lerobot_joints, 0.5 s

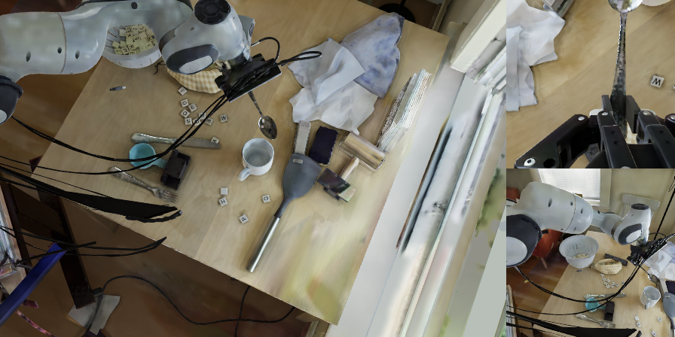R joints -1 48 -3 -73 -3 132 -95, 796 -59 158, 18 -6 -98, -98 -10 -17, 20. Camera 572 -611 1395, 12 26 -96, 92 -39 1
{"j1.pos": -1.4, "j2.pos": 48.4, "j3.pos": -2.9, "j4.pos": -72.6, "j5.pos": -3.1, "j6.pos": 132.0, "j7.pos": -95.2, "grip.pos": 23}

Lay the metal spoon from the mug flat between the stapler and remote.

{"j1.pos": 1.4, "j2.pos": 60.8, "j3.pos": -3.9, "j4.pos": -61.5, "j5.pos": -8.9, "j6.pos": 128.8, "j7.pos": -100.6, "grip.pos": 1}
